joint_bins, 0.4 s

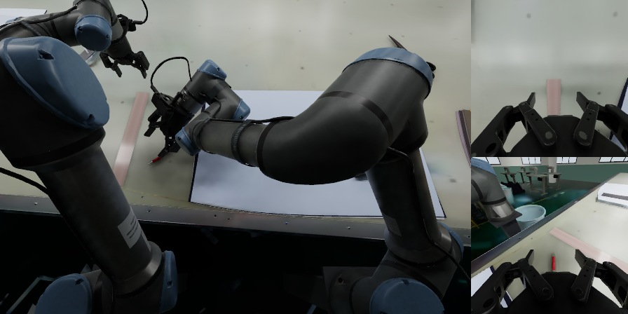R joints -42 -135 -87 -32 146 -72, 424 271 88, -51 67 -54, 79 61 0, 87. L joints -75 -125 -79 -67 90 17, 709 387 100, 0 0 -100, -5 -100 0, 87. Camera 74 2 748, 43 0 -90, 1 -100 0

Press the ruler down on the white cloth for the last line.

128 142 132 111 128 128 254 128 128 128 128 128 128 255
